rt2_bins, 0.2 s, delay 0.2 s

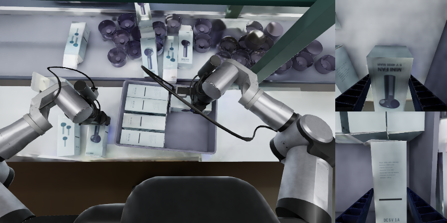R 418 -118 73, 2 26 -97, 100 -10 -1, 67. L 326 285 51, 0 0 -100, -5 -100 0, 68. Camera 167 11 884, 25 -3 -97, 0 -100 3

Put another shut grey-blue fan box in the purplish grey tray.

0 127 128 148 128 128 128 89 130 125 159 118 121 133 95
